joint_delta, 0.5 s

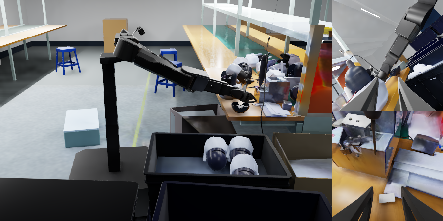R joints -65 17 76 -26 -73 -2 6, 879 -233 35, 91 12 -40, 14 -99 1, 44. L joints 51 -29 -85 64 20 -1 69, 591 41 80, 7 -90 43, -71 -35 -61, 29. Torso joints 121. Base. Camera 100 -2050 658, 12 93 -34, 99 -13 0

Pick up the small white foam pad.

R503504500495499500500501 L500500500500500500500501 B500500500
